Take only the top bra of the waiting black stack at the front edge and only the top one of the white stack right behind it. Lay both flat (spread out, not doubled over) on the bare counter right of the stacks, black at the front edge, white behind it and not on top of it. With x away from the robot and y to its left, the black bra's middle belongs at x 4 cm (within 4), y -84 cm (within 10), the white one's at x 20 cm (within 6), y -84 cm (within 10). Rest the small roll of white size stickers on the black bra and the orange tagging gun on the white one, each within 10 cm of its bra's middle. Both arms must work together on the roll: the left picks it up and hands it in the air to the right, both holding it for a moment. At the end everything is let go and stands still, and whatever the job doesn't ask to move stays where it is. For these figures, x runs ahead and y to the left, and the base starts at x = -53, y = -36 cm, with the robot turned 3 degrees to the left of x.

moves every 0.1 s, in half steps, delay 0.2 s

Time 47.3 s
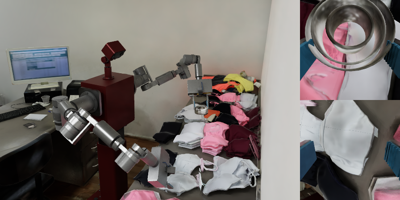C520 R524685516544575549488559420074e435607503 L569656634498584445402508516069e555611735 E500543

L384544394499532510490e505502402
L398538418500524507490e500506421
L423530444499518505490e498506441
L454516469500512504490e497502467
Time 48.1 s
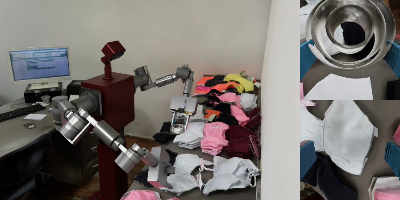C520 R524685516544575549488559420074e436606504 L540667607476582448410500543069e557610709 E500543

hold
R510490522495490496500e507494508
R535464579486466485500e527482526
R557432652476438472500e549466552
R563410712467416464500e564454576
R548404744460402456500e565448594
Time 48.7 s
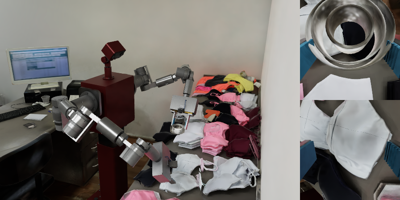C520 R530679531540576552513551415074e440603510 L539667607475582449410500544069e557610709 E500543

R523410749461400454500e558446605
R499426726463408457500e544452602
R486448680470426465500e529464585
R485470611482456478500e516478554
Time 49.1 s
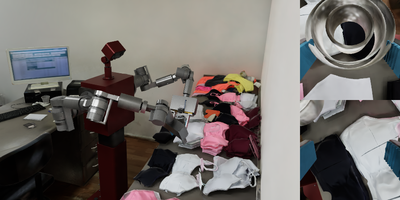C520 R536660581527580553579513440074e451594527 L540667607475582449410500544069e557610709 E500543

R492488545493484492500e505490520
R500498507
hold
hold
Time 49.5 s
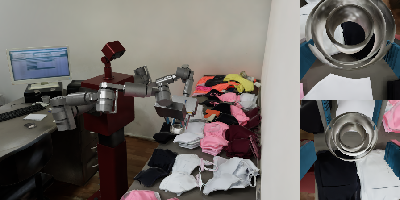C520 R534657596524582552590500457074e454590536 L540667607476582448410500543069e557610709 E500543

hold
R501510502
R501520502
R501522502
R500518504
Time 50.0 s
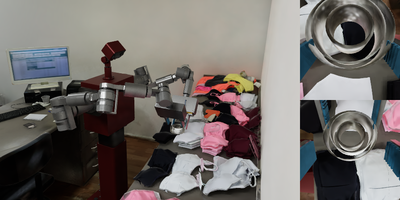C520 R534658596524582552590500457074e455591536 L540667607476582448410500543069e557610709 E500543

R501518502
R501516502e500496507
R501514502e501494509
R503512501
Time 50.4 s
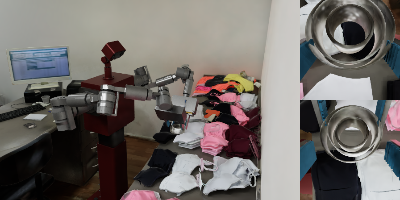C520 R534663596524582552590501457074e455592535 L540667607476582448410500543069e557610709 E500543

R501512502
R501510502
R500508500
R500506500
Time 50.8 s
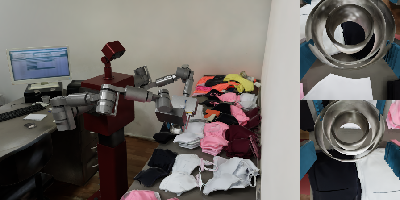C520 R535665597525582552590501456074e456592536 L540667607476582448410500543069e557610709 E500543

R502504503
R501502506
R502502508
R504502507
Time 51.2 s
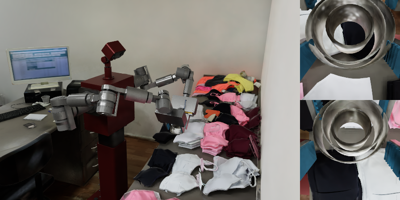C520 R535666597524582552590501457074e456593536 L540667607476582448410500543069e557610709 E500543

R504502507
R502504508
R502504508
R504502507
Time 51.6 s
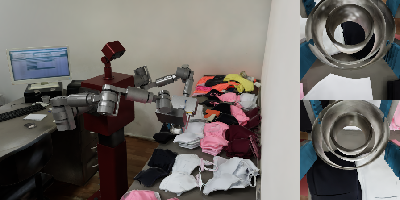C520 R535666599525582552590500457074e457593537 L540667607476582448410500543069e557610709 E500543

R503502505
R502502508
R502502503
R501500502500500500481
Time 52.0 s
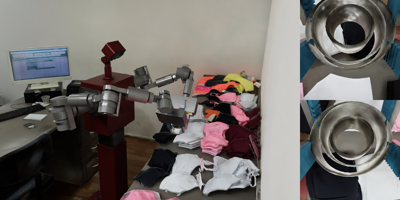C520 R536667600524582552590500457074e458593538 L540667607476582449410500543069e557610709 E500543

R500500500500500500481
R500500500500500500484
R500500500500500500484
R500500500500500500484
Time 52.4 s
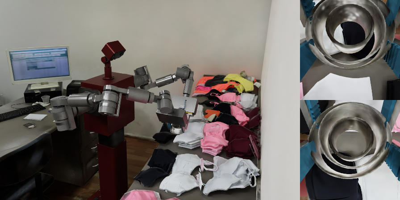C520 R536667600524582552590500457072e458594539 L540667607476582449410500544069e557610709 E500543

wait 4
L500500500500500500514
L500500500500500500507
hold
hold
hold
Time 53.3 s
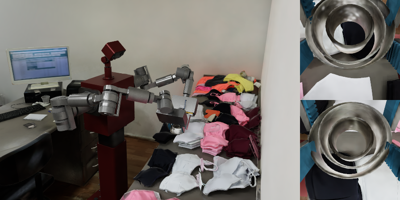C520 R536667600525582552590500457072e458594539 L540667607475582449410500544075e557610710 E500543

hold
L503496505
L504494511
L505494513
L507496512
L505488513
L505478513
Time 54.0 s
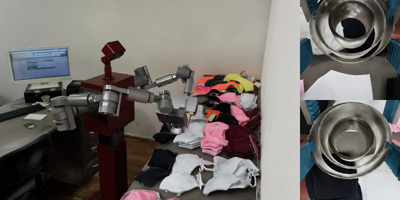C520 R536667600525582552590500457072e458594539 L541667609475582448410500543075e557610711 E500543

L505474513
L508474514
L505484509
L501494502
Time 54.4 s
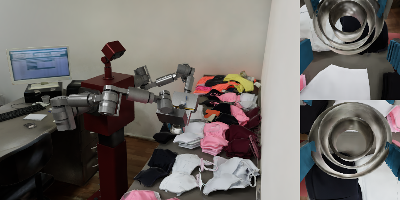C520 R536667600525582552590500457072e458594539 L542662612475582449410500544075e557609713 E500543

hold
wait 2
R498506492e498500492
R494522474499502498490e491502477
R486544448496506498490e482504457
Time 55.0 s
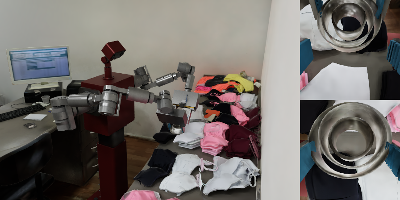C520 R536668600524582552590501457072e457594537 L542661612475582449410500544075e557609714 E500543

R475560426496508498490e473506442
R460572417497508499490e465508433
R445578414498512501490e456512426
R433576419500512500490e449512426
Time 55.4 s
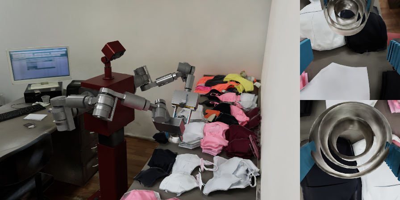C520 R530680587528583549588498453072e452595527 L542661612475582449410500544075e557609714 E500543

R426570430503512501490e445512430
R425558444504512502490e446512439
R430546460503512501490e452512450
R445532474503510501490e460508463
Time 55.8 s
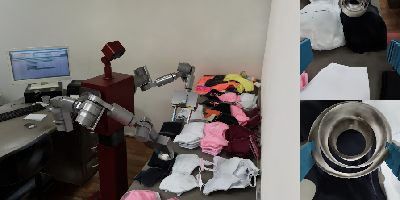C520 R515695572531582547584500445072e442597513 L542661612475582449410500544075e557609714 E500543

R468516484e476506479
R488504495e490502492
hold
hold
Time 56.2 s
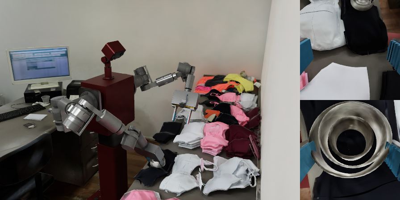C520 R508699569533582547582500442072e436599507 L542661612475582449410500544075e557609714 E500543

hold
hold
hold
R500500500500500500514
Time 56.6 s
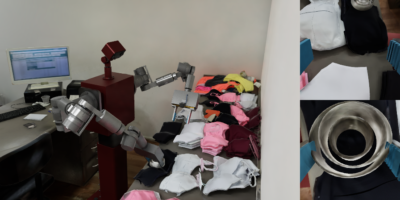C520 R508699569533582547582500442072e436599507 L542661612475582449410500544075e557609714 E500543

hold
hold
hold
hold
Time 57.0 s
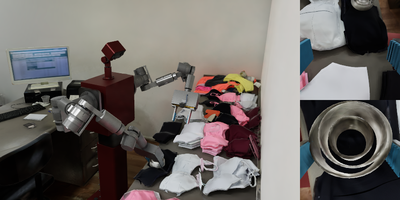C520 R508699569533582547582500442075e436599507 L542661612475582449410500544075e557609714 E500543

hold
R495494491
R490488483
R485484479
R486484480
R491480485
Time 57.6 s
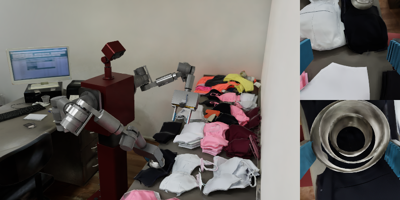C520 R506697566533582547581501442075e433598506 L542661612475582449410500544075e557609714 E500543

R493476488
R494474490
R495472491
R496482493
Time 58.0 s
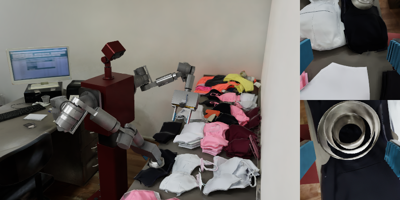C520 R504692563533582547581500442075e430595505 L542661612475582449410500544075e557609714 E500543

R498494497
hold
hold
hold
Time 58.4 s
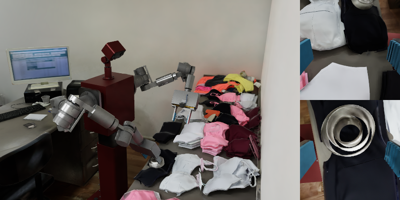C520 R504690562533582547582500442075e425592504 L542661612475582449410500544075e557609714 E500543

R494484482500504500500e481492495
R476446440498510501500e434472486
R453408400497518499500e385456482
R435392390499522498500e356460485
R430402409501520497500e362476491
R448436443502514499500e406490497
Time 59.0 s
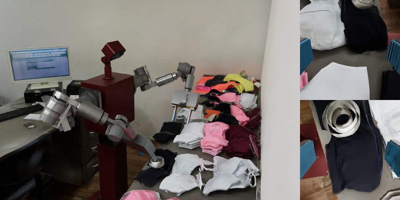C520 R495674546538582542575500433075e410588502 L542661612475582449410500543075e557609714 E500543

R480474477502506499500e462496499
R498494497
hold
hold
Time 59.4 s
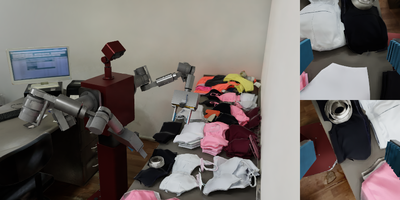C520 R488666538541582540570500428075e395585501 L542661612475582449410500544075e557609714 E500543

hold
L511502507500496500500e502502511
L540508525501486497500e504510530
L580516548504470495500e507520554
L615524576505456492500e506530576
L640530603505446492500e499538596
